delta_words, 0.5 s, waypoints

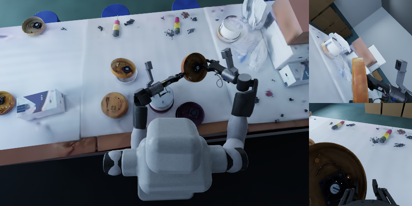R 287 918 567, -56 43 71, 82 13 56, 29. L 139 898 480, 85 5 53, 34 -82 -46, 33. Camera 1136, -2 95 32, 100 2 0

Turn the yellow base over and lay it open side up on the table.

R left 3 down 1 away 4 tipaway 1 close 29 L down 1 tipaway 0 close 33
